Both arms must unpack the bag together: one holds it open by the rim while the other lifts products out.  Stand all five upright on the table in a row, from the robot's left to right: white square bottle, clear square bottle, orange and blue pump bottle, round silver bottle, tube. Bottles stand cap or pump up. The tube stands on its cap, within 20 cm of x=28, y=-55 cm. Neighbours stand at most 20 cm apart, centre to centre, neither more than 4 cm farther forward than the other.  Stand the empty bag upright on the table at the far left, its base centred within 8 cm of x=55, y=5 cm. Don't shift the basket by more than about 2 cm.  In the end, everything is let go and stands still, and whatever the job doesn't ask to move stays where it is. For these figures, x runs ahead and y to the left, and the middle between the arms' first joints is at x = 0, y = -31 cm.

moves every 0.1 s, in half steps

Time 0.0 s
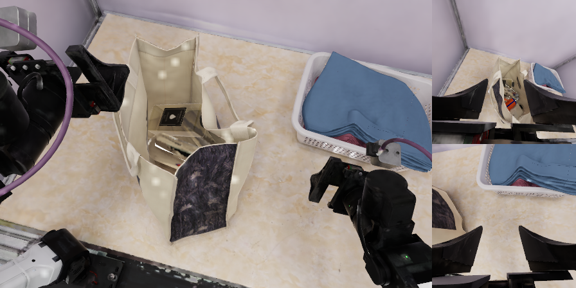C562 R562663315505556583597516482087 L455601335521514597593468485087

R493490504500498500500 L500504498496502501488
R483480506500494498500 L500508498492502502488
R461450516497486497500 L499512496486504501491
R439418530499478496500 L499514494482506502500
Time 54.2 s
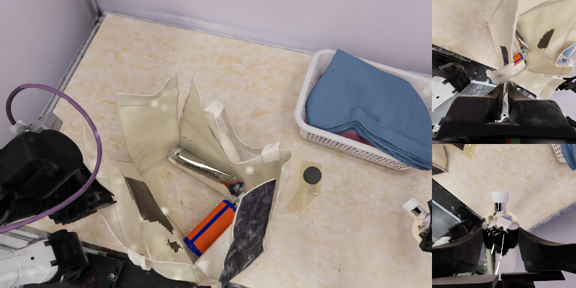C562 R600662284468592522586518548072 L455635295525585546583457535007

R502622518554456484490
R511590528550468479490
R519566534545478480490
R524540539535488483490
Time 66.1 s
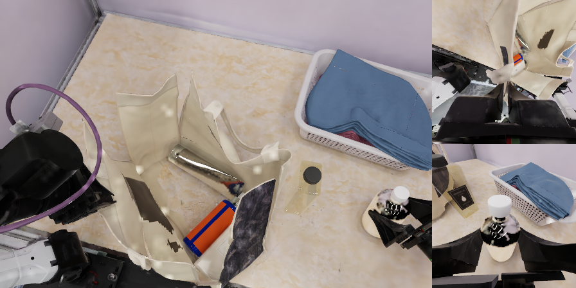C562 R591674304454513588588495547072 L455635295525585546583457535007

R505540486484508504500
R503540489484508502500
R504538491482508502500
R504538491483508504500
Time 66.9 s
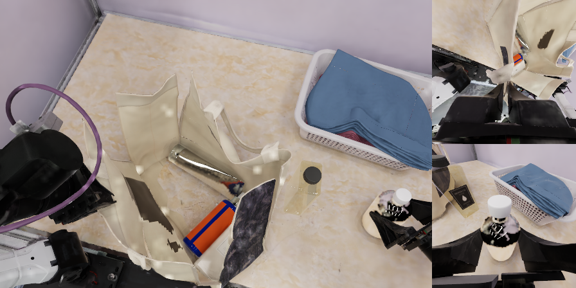C562 R592674303454512588588495547072 L455635295525585546583457535007

R500538492482508501500
R500534494484508502500
R502526493484508500515
R502518493484508502515
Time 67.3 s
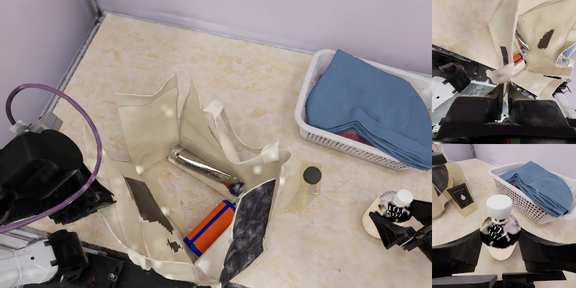C562 R592675303455514588589496546080 L455635295525585546583457535007

R500510492484508502512
R499494496490504501500
R501484498495504497500
R504476501
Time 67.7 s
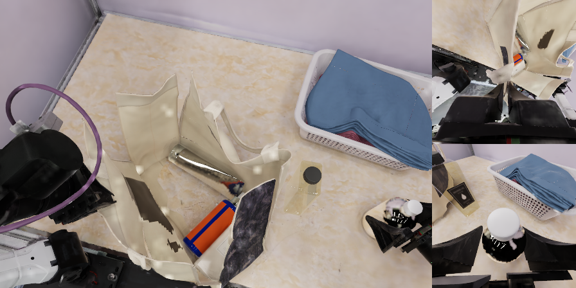C562 R591675302456517588590500545086 L455635295525585546583457535007

R504464501
R505450503
R505434503
R502426501494502501500
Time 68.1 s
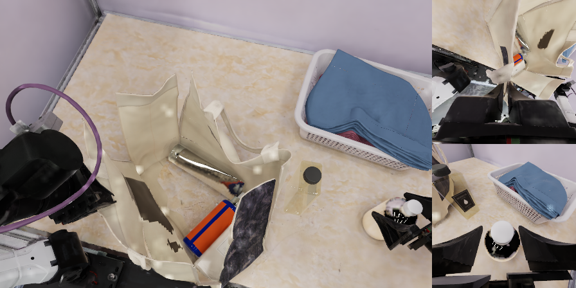C562 R592668303457517589589496544086 L455635295525585546583457535007

R498410499487504507500
R495400495482506511500
R488380493469510514500
R479368489454512522500
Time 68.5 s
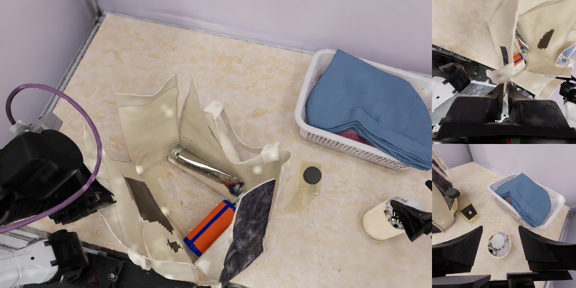C562 R594649304459521589590497543086 L455635295525585546583457535007

R449376486428524526500
R421396481404536528500
R400418472397554526500
R407424466402570519500
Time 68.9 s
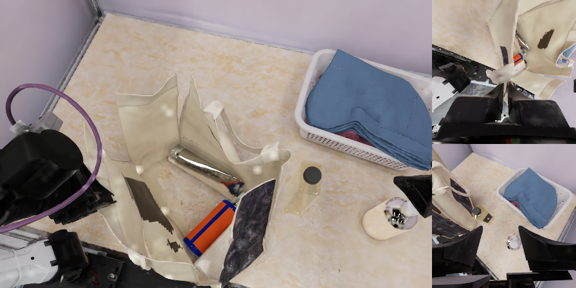C562 R581627306462547580592513536086 L455635295525585546583457535007

R419432467423584513500
R429432471442590508500
R407454484468550496500
R384468498488508485500
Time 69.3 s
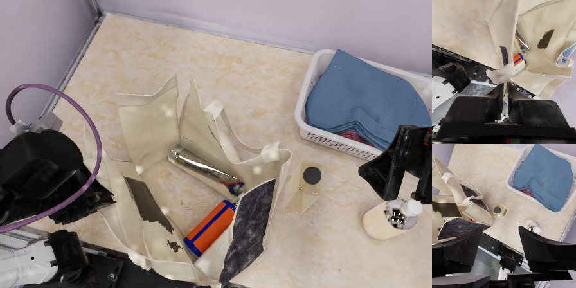C562 R560615303474567570597519517086 L455635295525585546583457535007

R363486514503470479500
R350490526512448474500
R341482534525442475500
R334474544533440477500
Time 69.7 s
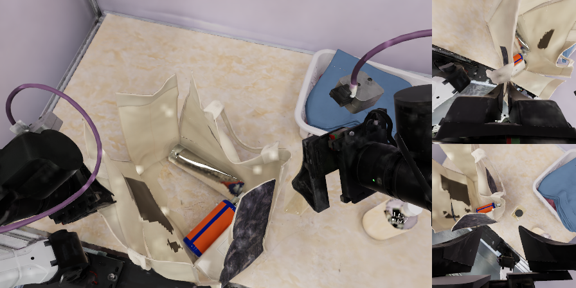C562 R533618302460573555586510550086 L455635295525585546583457535007

R326464548543440481500
R320458554548444486500
R320486556544450487500
R324516555540454488500
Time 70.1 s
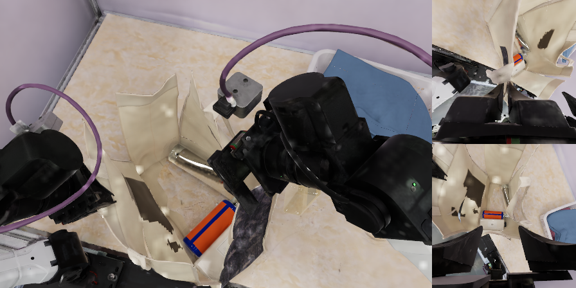C562 R504620303449572546563495578086 L455635295525585546583457535007

R341554555534462487500
R351578556530466486500
R392606556524480480500
R431636553518492473500
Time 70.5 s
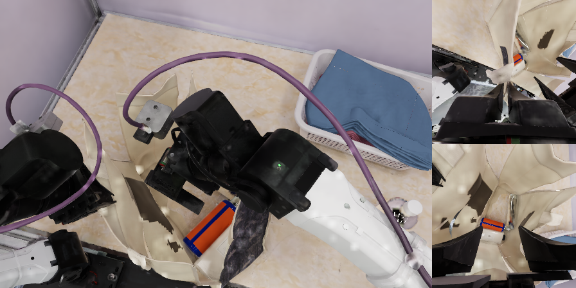C562 R484638307450577539544485588086 L455635295525585546583457535007

R477654555516506465500
R503656559515514461500
R517630568520520466500
R523610573524522471500
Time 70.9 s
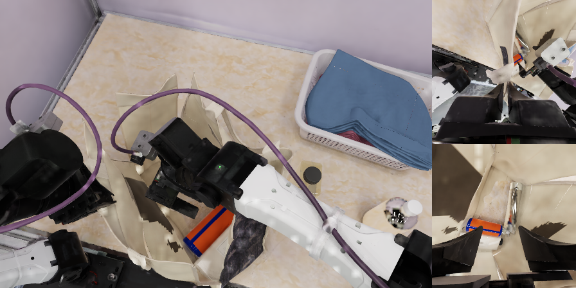C562 R485665312470587538541476588086 L455635295525585546583457535007

R526582572525522477500
R524560570527522483500
R520536561524518490500
R515524550523516492500
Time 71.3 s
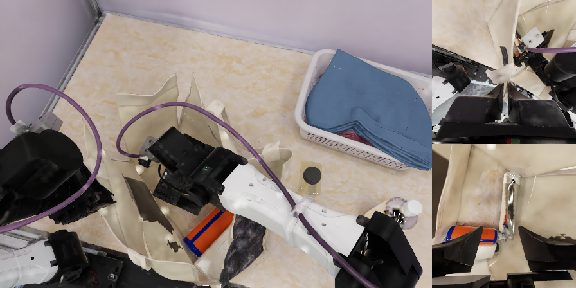C562 R489676317481588543543468584086 L455635295525585546583457535007

R509508537520512497500
R503500530516510498500
R504498526515508500500
R504498524515508500500
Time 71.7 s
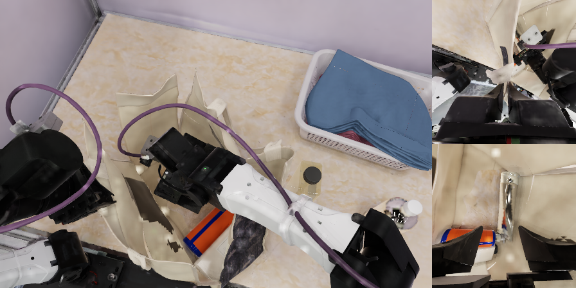C562 R489677319483588545544466583086 L455635295525585546583457535007

R504496524515508500500
R503496522513508501500
R503496520510508499500
R502496516508506500500
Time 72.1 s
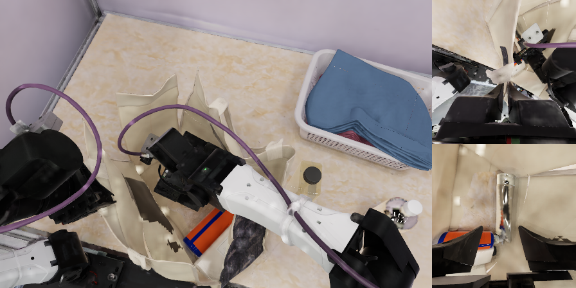C562 R489677321484586549545462581086 L455635295525585546583457535007

R502496510506504500500
R501500506
hold
hold
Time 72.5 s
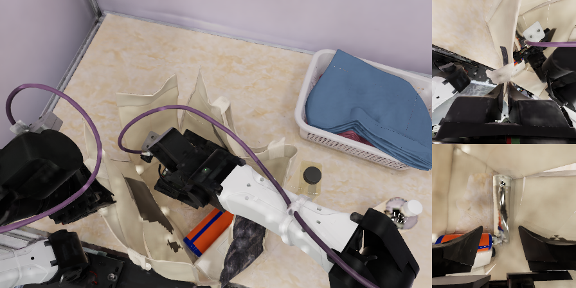C562 R489677322485584552546460579086 L455635295525585546583457535007

hold
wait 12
R506508500498502499463
R511518503495504497463
R521534509492506494474
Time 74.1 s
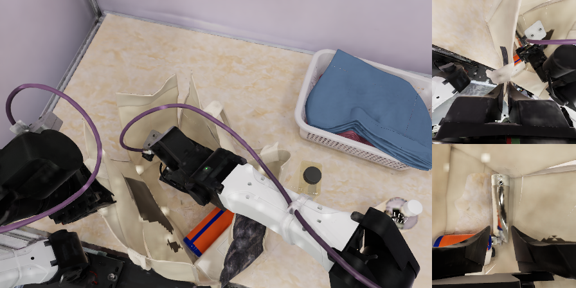C562 R490677323485584552547460579050 L455635295525585546583457535007

R528550512489508490500
R524560506489506490500
R519558501491506490500
R506548492495502495500
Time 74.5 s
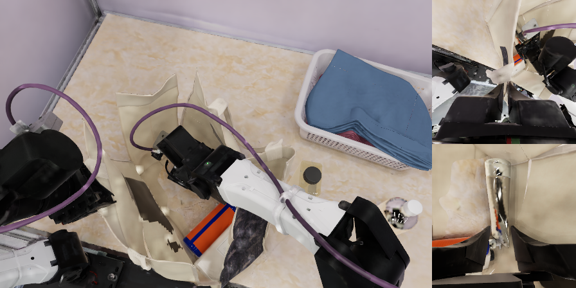C562 R494685324492587548549462579050 L455635295525585546583457535007

R494540491
R486534487
R479530483
R475536475
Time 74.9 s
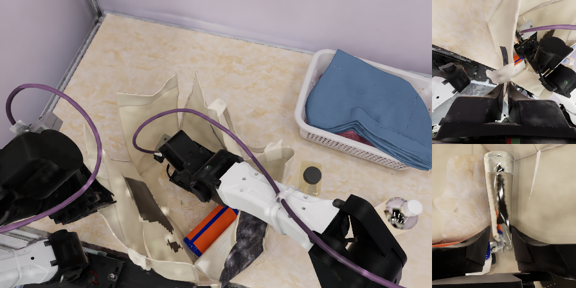C562 R495688324493587549550461577050 L455635295525585546583457535007

R474544470
R473546466
R472548464494496500500
R474544463490494501500
